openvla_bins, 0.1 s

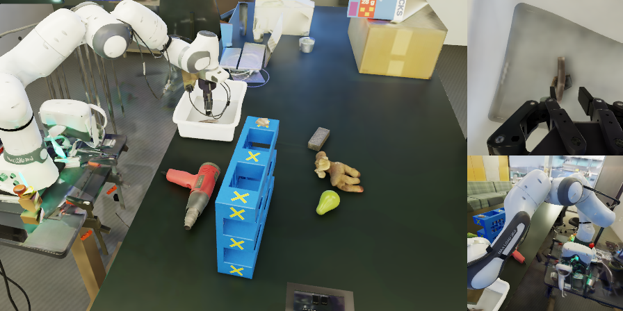R -112 -196 1786, -4 76 64, -17 -64 75, 38. Camera 1062, 0 -77 -64

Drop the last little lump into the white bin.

128 128 128 128 128 128 108
